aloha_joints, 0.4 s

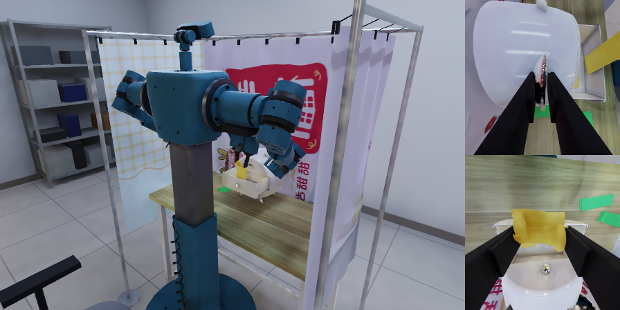R joints 148 -108 26 97 61 -118 99, 297 -18 254, -6 12 -99, 0 99 12, 49. L joints 34 94 -49 -87 -58 100 25, 462 73 266, 0 -53 -85, -100 -1 1, 12. Camera -692 -782 750, 72 60 -34, 64 -77 0
[0.598, 1.638, -0.853, -1.515, -1.014, 1.747, 0.439, 0.17, 2.591, -1.893, 0.457, 1.688, 1.069, -2.065, 1.724, 0.68]

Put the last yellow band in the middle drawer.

[0.596, 1.634, -0.856, -1.513, -1.014, 1.748, 0.438, 0.10, 2.588, -1.928, 0.384, 1.603, 1.049, -2.037, 1.714, 0.61]
